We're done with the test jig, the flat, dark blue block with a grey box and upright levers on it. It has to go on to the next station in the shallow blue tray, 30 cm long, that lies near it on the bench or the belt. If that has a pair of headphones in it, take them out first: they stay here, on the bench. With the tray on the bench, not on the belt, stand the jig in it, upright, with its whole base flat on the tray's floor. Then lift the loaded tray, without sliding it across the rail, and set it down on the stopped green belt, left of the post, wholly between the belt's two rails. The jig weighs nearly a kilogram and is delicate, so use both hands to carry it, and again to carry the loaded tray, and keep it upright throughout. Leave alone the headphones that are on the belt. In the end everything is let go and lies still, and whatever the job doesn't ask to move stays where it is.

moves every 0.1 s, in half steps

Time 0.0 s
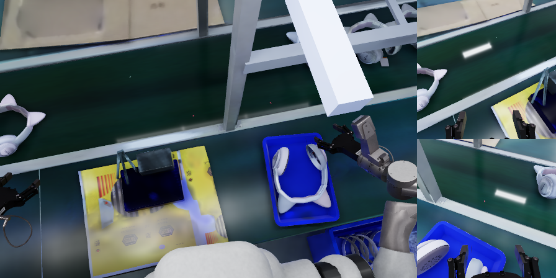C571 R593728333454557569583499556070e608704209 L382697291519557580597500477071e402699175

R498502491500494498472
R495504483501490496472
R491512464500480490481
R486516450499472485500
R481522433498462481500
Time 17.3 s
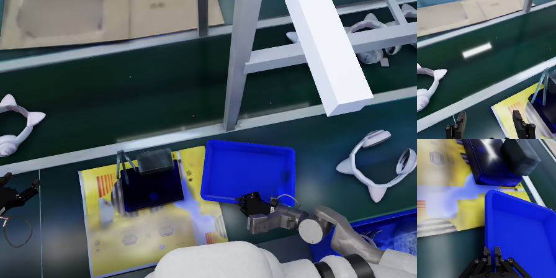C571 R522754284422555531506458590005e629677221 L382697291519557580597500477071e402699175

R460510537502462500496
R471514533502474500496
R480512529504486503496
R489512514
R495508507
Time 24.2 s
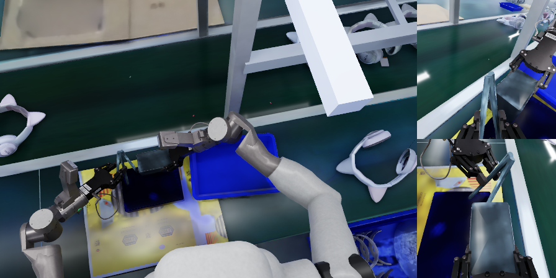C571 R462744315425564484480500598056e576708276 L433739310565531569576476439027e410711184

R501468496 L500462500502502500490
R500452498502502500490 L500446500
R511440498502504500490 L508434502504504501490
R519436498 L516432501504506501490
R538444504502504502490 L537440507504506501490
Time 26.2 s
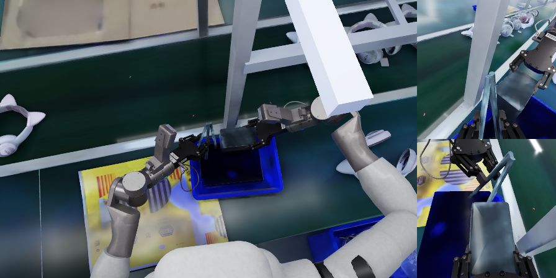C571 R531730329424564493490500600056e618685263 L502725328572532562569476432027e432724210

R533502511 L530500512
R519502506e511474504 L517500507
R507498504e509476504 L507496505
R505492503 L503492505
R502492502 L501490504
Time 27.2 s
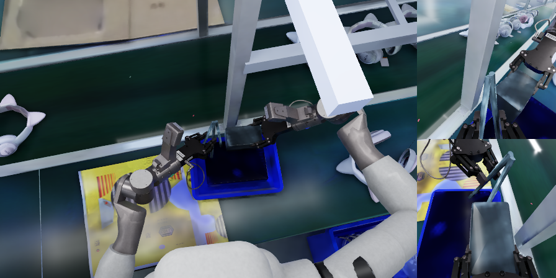C571 R534731331424564493491500600056e620682263 L505725329572532562569476432027e434725212

hold
hold
R500506498 L500506500
R500514498 L500512500
R500530498 L498530500
R498546498 L498546500
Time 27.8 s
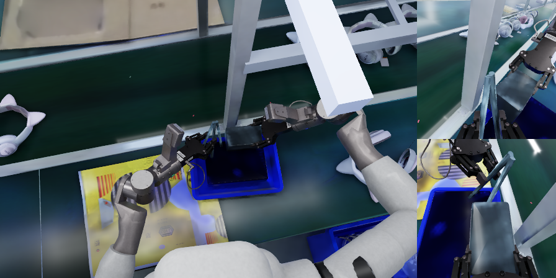C571 R534734331423564493491499600056e620683263 L505728329572530562569477431027e434725212

R499552496e497502505 L498552498
R499550496e497500505 L496552497
R501538496 L498540498
R501530496 L498530498
R498520498 L498522500
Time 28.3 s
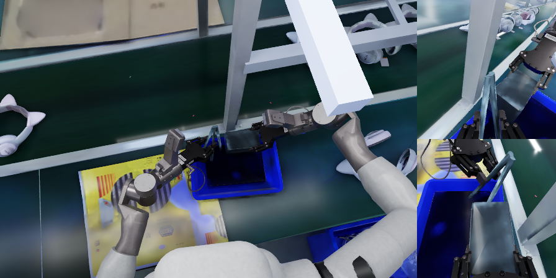C571 R534742331423564493491500600056e619684264 L505736329572531562569477431027e434725210

R499516496 L496520497
R498510498 L496512499
R498506498e502494502 L496510499
R498504498e502492502 L496508499
L498506500
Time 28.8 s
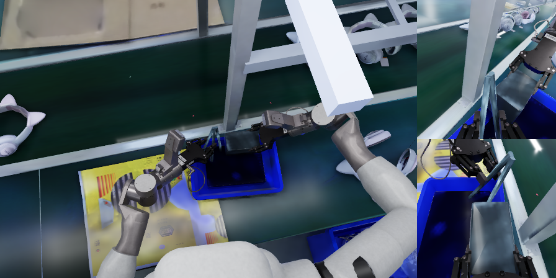C571 R534743331423564493491500600056e619683264 L505738329572531562569477431027e434725210

L498506500
L498506500
L498506500
L498506500
R498502498500500498516 L498506500498500500525
R498502498500500498516 L498506500498500500525
R498502498500500500514 L498504498498500500522
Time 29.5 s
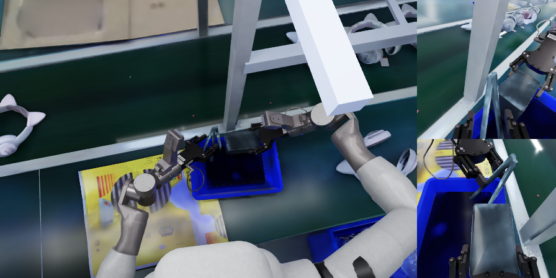C571 R534743330424564493490500599067e619683264 L504738330572531562569477432046e434725210

R502504500 L503504495498502500505
R504504503 L503504495
L505502497
L505502497
R502498502
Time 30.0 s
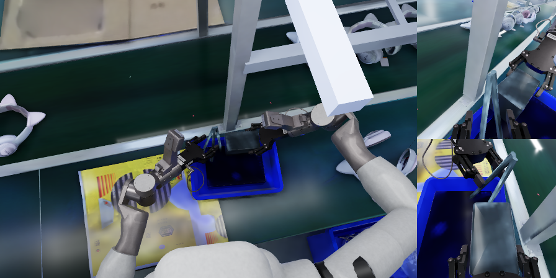C571 R534744330424564493490500600070e619683264 L505738329572531562569476432051e433725210

R504496501
R516484501 L498498498
R528474504 L495496495
R542460504500504502500 L482490486
R552454504500508502500 L472486478
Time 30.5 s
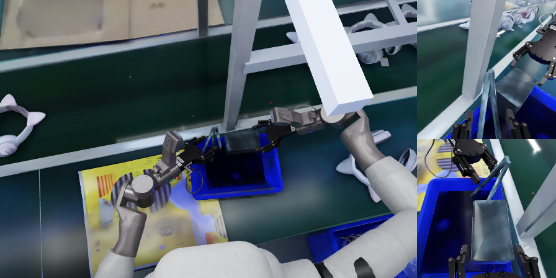C571 R540738331423563494493500600070e622678261 L503737327573531561568476431051e432724208

R552472496495524503500 L461482470
R543490490491538506500 L456480465
R535516476486548509500 L458488467494490501500
R530528471484554509500 L461498472485484501500
R530536463482558511500 L473508474477478502500
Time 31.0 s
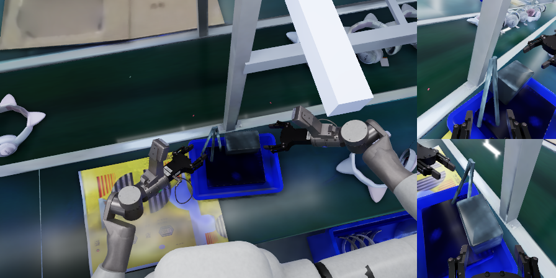C571 R549735331420556523533509594070e631662251 L493736320567537564574472439051e431723199

R528536461482558511500 L477516483473472501500
R527536458480556510500 L485518483471470500500
R524532462482556511500 L485522485469468500500
R524530464481558513500 L485520485469468500500
R522530464481558513500 L485520485469468500500
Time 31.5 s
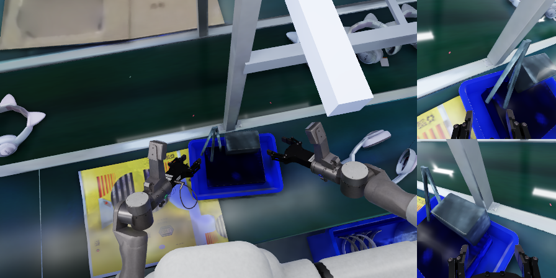C571 R557742326436553556575526561070e632646248 L489742316548557567587461470051e447725194

R519530465483556513500 L484520487470468498500e584496500
R517526467483556515500 L484520487470468498500e549498512
R516524471485554515500 L482522486471472500500
R510522471487550514500 L486518489473474503500
R503518476490534510500 L489512494481482502500
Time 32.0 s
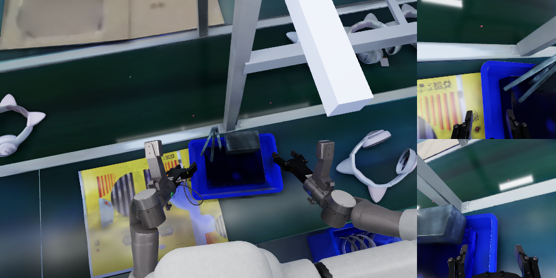C571 R563747321463555575591539516070e632648248 L484748312532573560590457504051e458725197

R497512483492522509500 L496506497489490502500
R500506492495510505500 L496504499496494501500
R493504493
R495502495
R496502497
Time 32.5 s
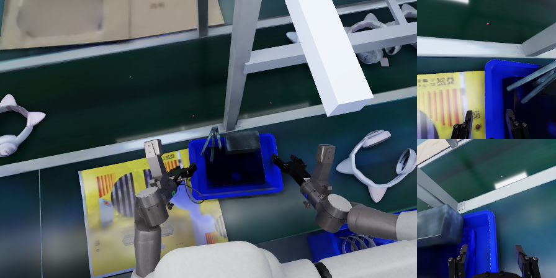C571 R563748320466556576590542509070e632651248 L484749311530575559590458509051e460724198

R496502497
R496502497
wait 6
R498504500500500500465 L502506500500500500483
R496510499500500500465 L506510499500500500483
R494520499500500498475 L512520500500502500488
R492530498500500498493 L518526500e450506504
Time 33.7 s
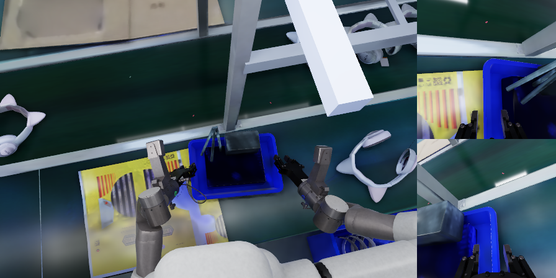C571 R561750319466556576590542509035e632654248 L486751312530575559590457509034e457725198

R488534498 L518534500e441506509
R488536498 L514534503
R488534498 L516532501
R490534498 L514530501e459502512
R494526499 L510524502e452502517
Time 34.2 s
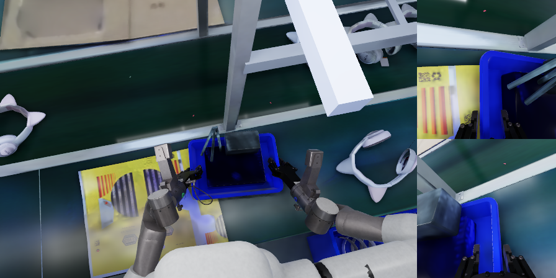C571 R558758319466556576590542509035e631663248 L490758312531575559589456509034e448726199

R496518499 L502516502
R500508500 L502506502
R502504500
hold
hold
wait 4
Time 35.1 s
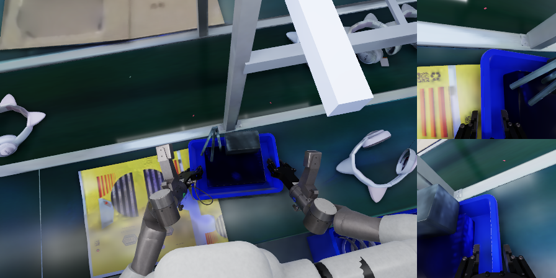C571 R558760319466556576590542509035e631666248 L491760312530575559590457508034e444726200

R500500500500500500466 L500500500500500500466
R500500500500500500466 L500500500500500500466
R500500500500500500478 L500500500500500500478
R498498500502500502495
R498498500502500502495 L502498500500500500495
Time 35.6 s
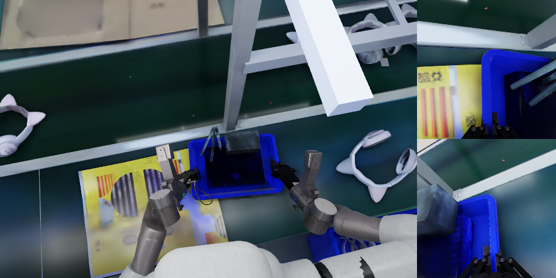C571 R558760319466556576590542509006e631666248 L490761312530575559590458508006e444726200

R498498500500500500495 L502498500500500500495
hold
hold
hold
hold
R498492500 L502492500
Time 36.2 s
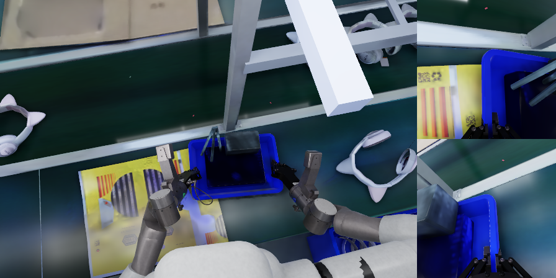C571 R558760319467556576590542509006e631665248 L490761312530575559590458508006e444726200

R498486500 L502486500
R492474500 L496474501
R485464503 L487464502e471500513
R467458504 L470458498e455498509
R451456502504498503495 L454456497504498501495
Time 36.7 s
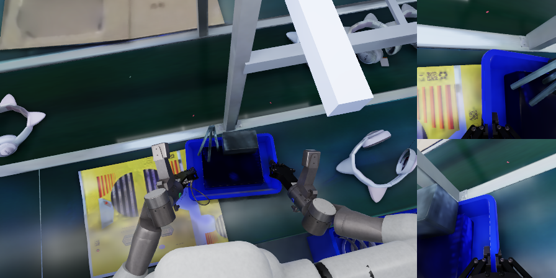C571 R556756317467558575591541508006e631663248 L488756311530576557590458509006e441725201

R427462500 L430464492
R409470496502496502495 L415474489502496498495e437486479
R393478495501496504495 L397482483502494500495e416478471
R387480496503496505495 L389484484502494502495
R382484497503496505495 L389488486
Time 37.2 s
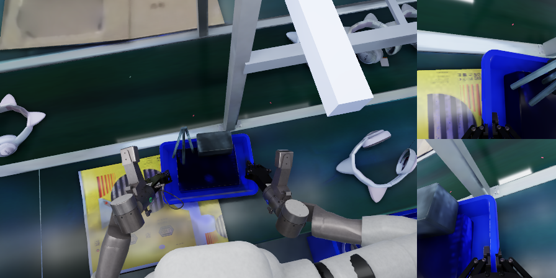C571 R532751315465557574591540511006e625681249 L465751307528576559590458511005e425721195

R384484501501496504495 L390490490502496500495e417458467
R385484512501496504495e431610500 L390490500502494500495e413454476
R388486520503496505495e420604502 L392490509
R391490533501498504495 L398494522502496500495
R394492542501496504495 L398496531
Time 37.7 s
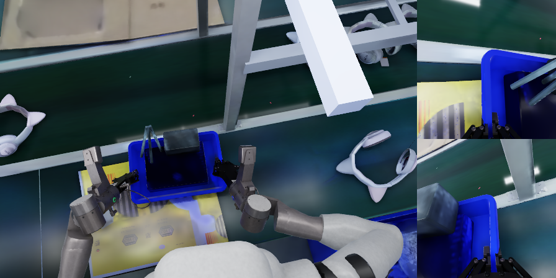C571 R506750319463557573590541514006e608705251 L439750308526576560589458514005e409712192

R397488555503496505495 L401492545502496500495e435460528
R400488561 L406492552e432456535
R409488569e403542534 L412492560502496502495
R414488574502498502495e408530532 L418492565
R424488585 L427492577e467476565
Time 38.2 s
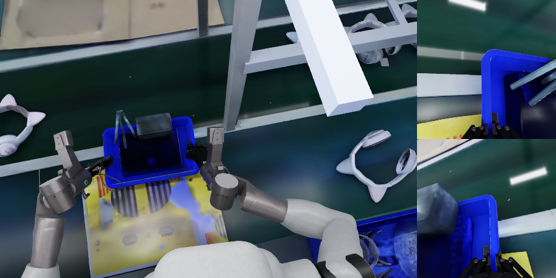C571 R485750334461557572590541516006e586715260 L418751322525576560589458517005e398706203

R429488592502498502495 L434490585502498500495e467472575
R440486598 L443490593
R447486604 L448490596
R455488603e431490537 L458490598504498499495
R461488602e432486535 L464490599
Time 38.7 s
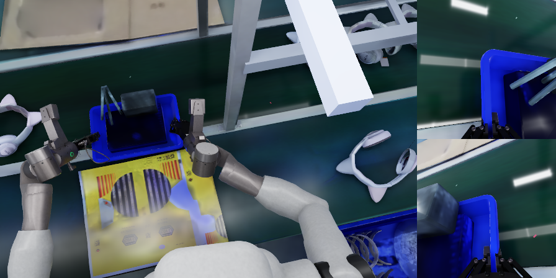C571 R472750354459557571589541518006e570714270 L406751341524576561589458517006e395702221

R470490598502500502495 L472494596e504468593
R474490597 L475492595e506460593
R478496587 L479498585
R482504578 L482502578
R485514562 L487514563
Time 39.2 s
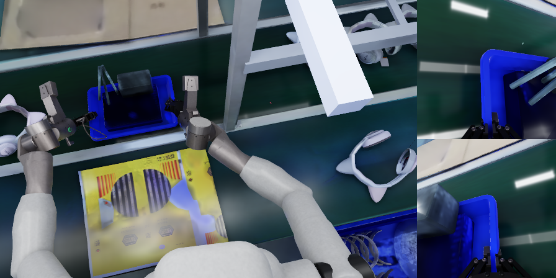C571 R467753376459557571589542519006e557707279 L400754363524576561589458517006e399695243

R489518553 L490518551
R491524533 L492526531
R494528519 L494528519
R496522509 L496524509
R499516506 L499516506
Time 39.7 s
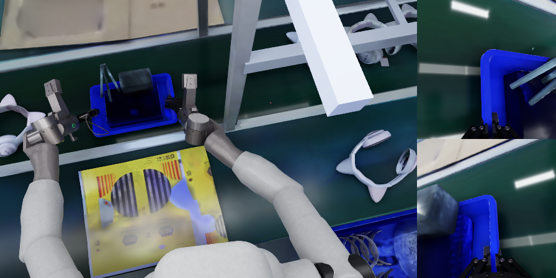C571 R465760381459557571589542518006e550705281 L399762368524576561589458517006e403692251

R499504506 L499504506
R499504504 L499502504
hold
hold
hold
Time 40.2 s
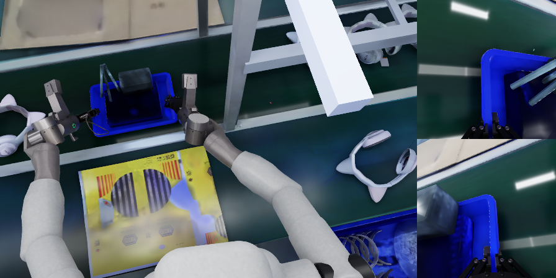C571 R465761382459556572589542518006e549705281 L399762368524575561589458517006e404692252

hold
R500502500500500500531 L500498500500498500531
R500502500500500500531 L500498500500498500531
R500502500500502500525 L500500500500500500525
R502502500500502500507 L497506495498500500507
L496506497
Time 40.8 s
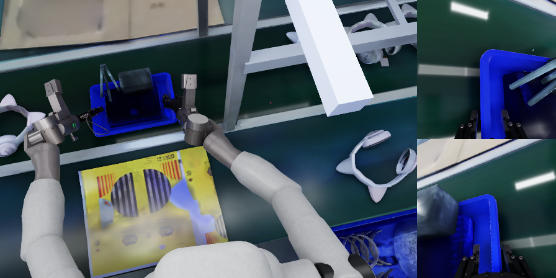C571 R465761382459556572589542518035e549705281 L399762369524575562589457517036e404692252

hold
hold
R504498501 L498496500
R506494501 L496492499
R513476498 L491474494
R519462496 L484458491
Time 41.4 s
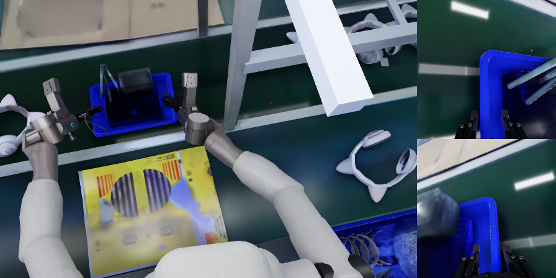C571 R466758382459556572589542518036e552705281 L398759368524575561589458518036e402692250

R521446476 L488444469
R524440454 L496438450
R517438434 L507436434
R517440426 L513438427
R510456439 L512456441
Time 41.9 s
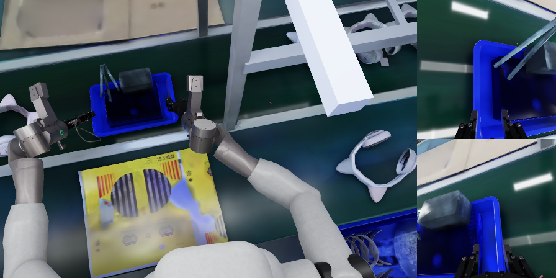C571 R471743369459556572589542518036e564709277 L399744355524575561589457518036e395695235

R508472459 L506470460e472490456
R506490481 L504488480e480486478
R504498493 L496500491
R502502498
hold
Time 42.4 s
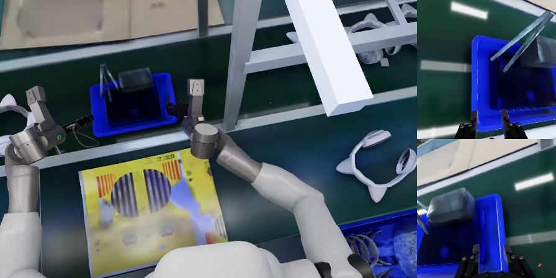C571 R471740366459556572589542518036e566710276 L400741351524575562589457518036e392694231

hold
hold
hold
hold
hold
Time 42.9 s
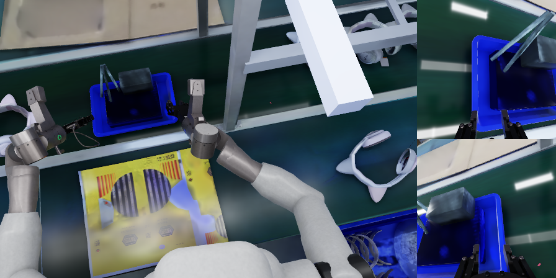C571 R472740366459556572589542518036e566710276 L400741351524575561589457518036e392694231

hold
hold
hold
hold
hold
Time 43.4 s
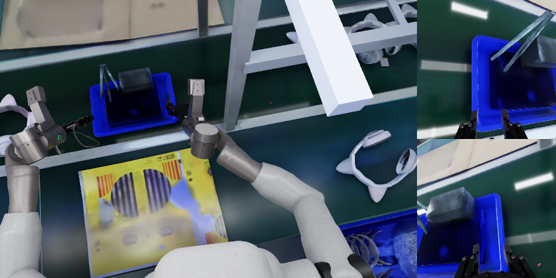C571 R472740366459556572589542518036e566710276 L400741351524575561589458518036e392694231

done
